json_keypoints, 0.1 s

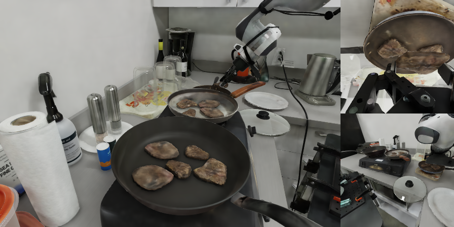R 681 -280 130, 52 27 -81, -43 90 2, 74. Camera 257 649 481, 56 -68 -48, -77 -64 1
{"arm": {"points": [618.6, -312.6, 227.6, 701.3, -322.8, 129.2, 660.5, -237.7, 131.4]}}

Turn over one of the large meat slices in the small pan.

{"arm": {"points": [630.4, -319.1, 229.4, 694.6, -305.0, 125.4, 679.3, -253.7, 137.3]}}
